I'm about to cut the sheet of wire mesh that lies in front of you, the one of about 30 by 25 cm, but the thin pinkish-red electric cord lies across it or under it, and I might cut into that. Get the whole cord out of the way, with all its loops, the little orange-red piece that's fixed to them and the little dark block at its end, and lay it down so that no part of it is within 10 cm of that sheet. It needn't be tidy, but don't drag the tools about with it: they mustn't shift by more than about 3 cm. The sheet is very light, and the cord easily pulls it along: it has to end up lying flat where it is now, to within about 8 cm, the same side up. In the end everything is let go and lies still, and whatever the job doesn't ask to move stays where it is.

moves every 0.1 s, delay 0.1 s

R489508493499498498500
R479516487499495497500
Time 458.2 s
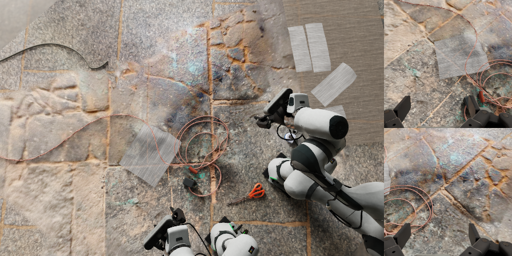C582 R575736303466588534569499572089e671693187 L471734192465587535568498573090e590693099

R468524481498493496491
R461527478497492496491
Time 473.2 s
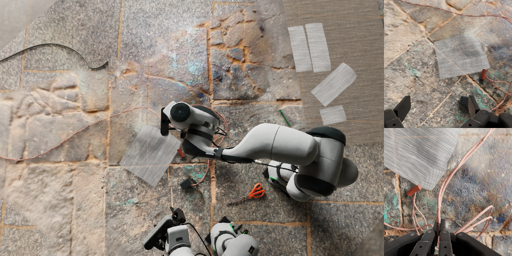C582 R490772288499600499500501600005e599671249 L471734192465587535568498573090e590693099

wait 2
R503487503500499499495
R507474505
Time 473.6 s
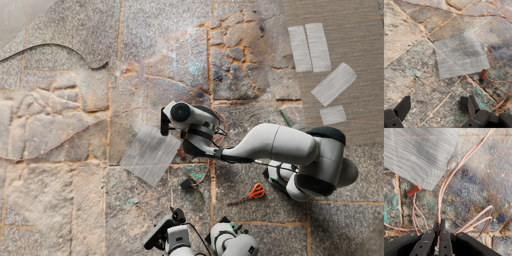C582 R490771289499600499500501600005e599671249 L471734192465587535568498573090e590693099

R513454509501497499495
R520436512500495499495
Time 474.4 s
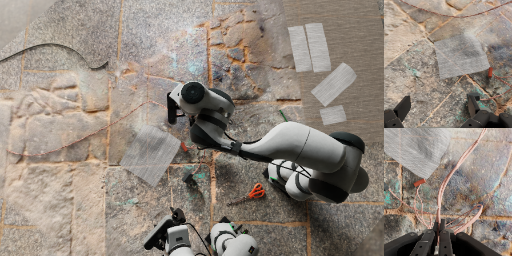C582 R502740302499600501491498600005e608667245 L471734192465587535568498573090e590693099

R525480542499495498495
R524486540499495498495
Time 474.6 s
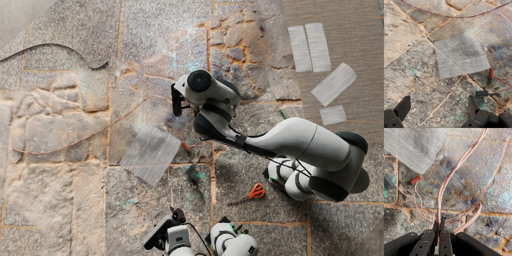C582 R506737309499600502489498599005e609667246 L471734192465587535568498573090e590693099

R523489540499495498495
R522491542499495498495
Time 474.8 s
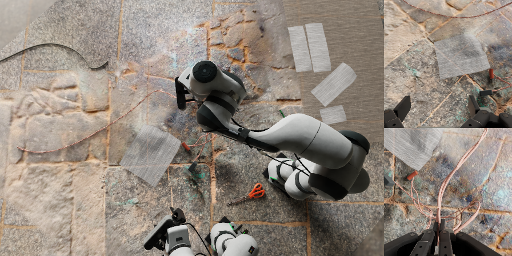C582 R509735315498600502487498599005e610667247 L471734192465587535568498573090e590693099

R522492544498495498495
R521493545498495498495
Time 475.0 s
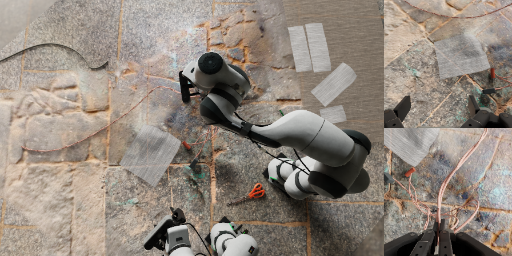C582 R513734321498600502485498599005e610668248 L471734192465587535568498573090e590693099

R518493543498496498495
R512495533498497498495
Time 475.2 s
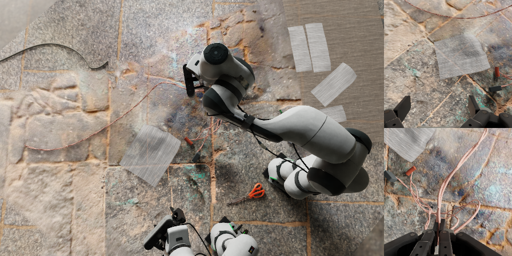C582 R517733327498600502483498598005e610668250 L471734192465587535568498573090e590693099

R509496528498497498495
R507496524499497498495
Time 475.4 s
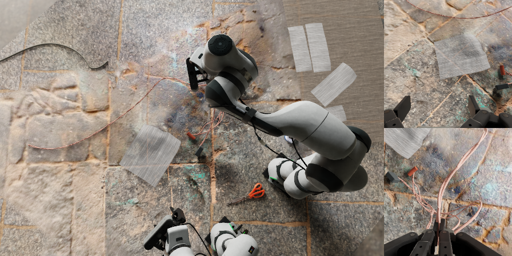C582 R519733332498600501482498598005e609668252 L471734192465587535568498573090e590693099

R507496522499497498495
R507496521499498498495
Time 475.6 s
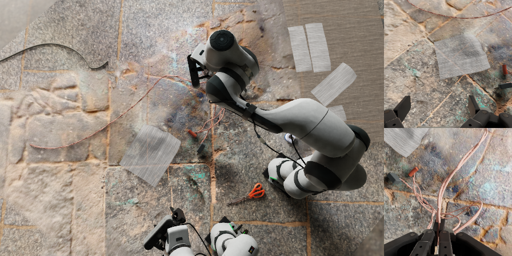C582 R519733334498600501481498598005e609669253 L471734192465587535568498573090e590693099

R507496519499498498495
R506497516499498498495
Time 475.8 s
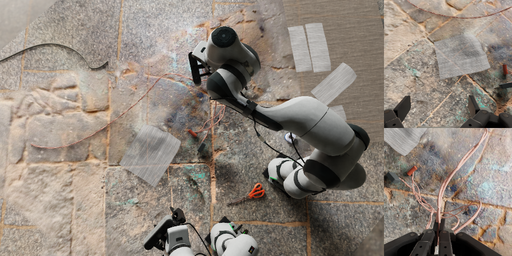C582 R520732337498600501480498598005e609669254 L471734192465587535568498573090e590693099

R506497515499498498495
R505497514499498498495
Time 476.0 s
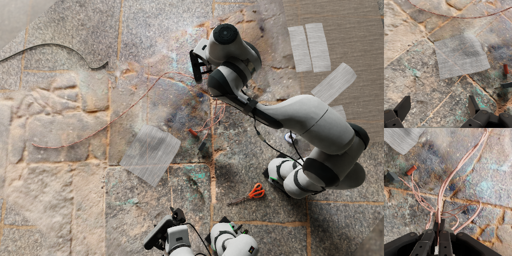C582 R521732338498600502480498598005e609669254 L471734192465587535568498573090e590693099

R505497513499498497495
R505497513498498497495
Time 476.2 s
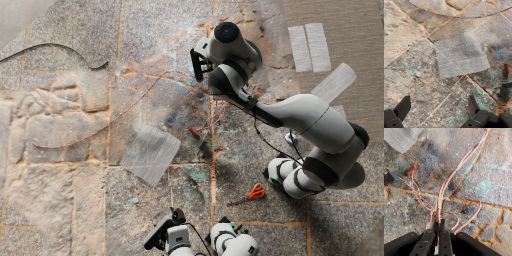C582 R522732340498600502479498598005e609669255 L471734192465587535568498573090e590693099

R504498511499499497495
R502498510
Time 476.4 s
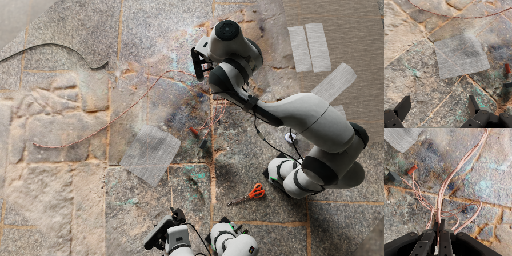C582 R522732341498600501479499598005e608670255 L471734192465587535568498573090e590693099

R502499508
R502499506
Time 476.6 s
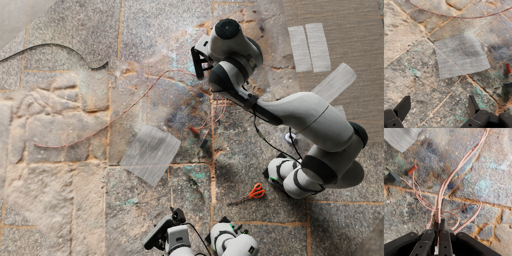C582 R522732341498600501479498598005e608670256 L471734192465587535568498573090e590693099

R502498506
R502498506
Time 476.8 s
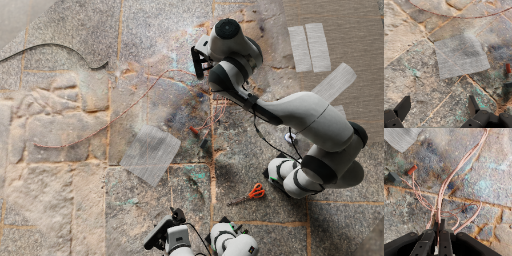C582 R522732341498600501479499598005e608670256 L471734192465587535568498573090e590693099

R501499506
R500500505
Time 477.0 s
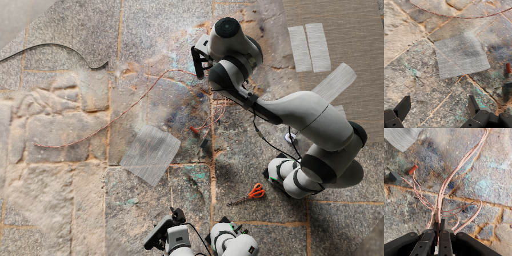C582 R523731342499600500479500598005e608670257 L471734192465587535568498573090e590693099

R500500503
hold
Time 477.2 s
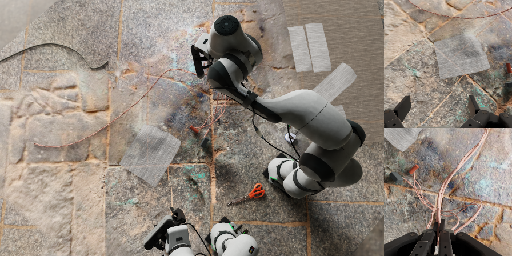C582 R523732342499600500478500598005e607671258 L471734192465587535568498573090e590693099

hold
R502499500
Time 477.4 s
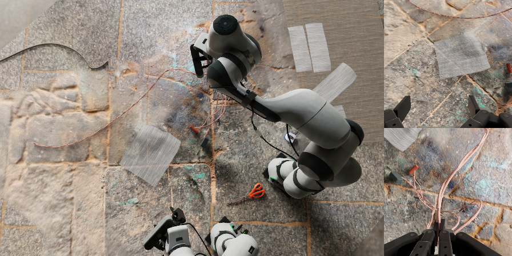C582 R522732342500600500478500598005e606671258 L471734192465587535568498573090e590693099

R502499500
R502500500
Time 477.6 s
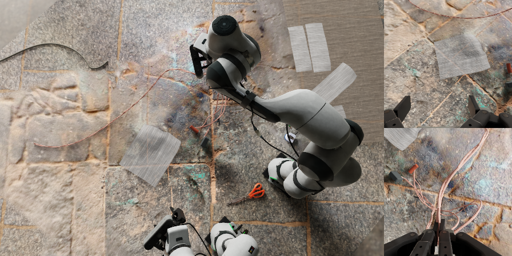C582 R522731343500600500478500597005e606671258 L471734192465587535568498573090e590693099

R502500499
R502500499
